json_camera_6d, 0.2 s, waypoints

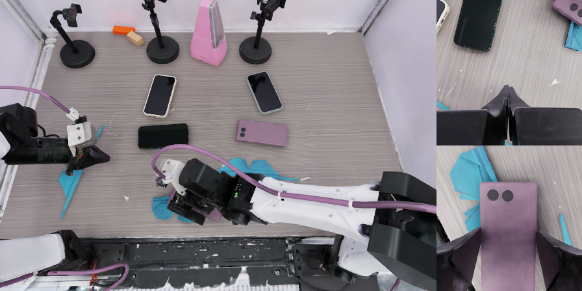R -62 135 670, -58 12 80, 35 -86 38, 72. L -287 30 653, 76 2 64, 29 88 -38, 0. Camera 709, 1 -38 -92
{"right": {"position": [-0.062, 0.135, 0.670], "rotation": [-0.736, -0.499, -0.458, 0.347, -0.859, 0.377], "gripper": 0.072}, "left": {"position": [-0.287, 0.030, 0.653], "rotation": [0.574, -0.478, -0.664, 0.294, 0.878, -0.378], "gripper": 0.000}}

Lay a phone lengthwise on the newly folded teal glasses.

{"right": {"position": [-0.099, 0.130, 0.642], "rotation": [-0.700, -0.422, -0.576, 0.232, -0.897, 0.375], "gripper": 0.060}, "left": {"position": [-0.286, 0.031, 0.653], "rotation": [0.574, -0.478, -0.664, 0.294, 0.878, -0.378], "gripper": 0.000}}
